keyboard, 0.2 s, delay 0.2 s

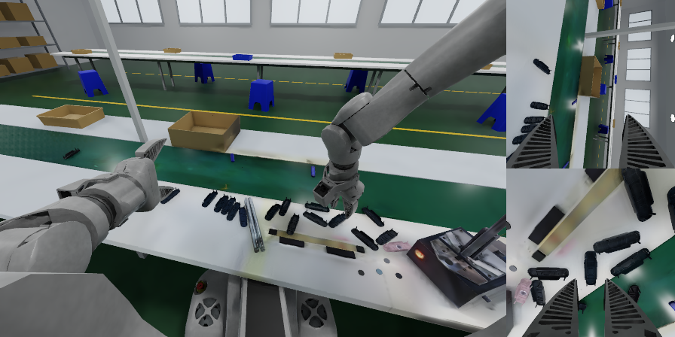R 294 513 469, 29 94 19, -56 0 83, 46. L -223 299 424, 0 33 94, -3 -94 33, 119. Base. Camera 577, 0 59 81, 100 0 0

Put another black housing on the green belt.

R> d1 f17 s1
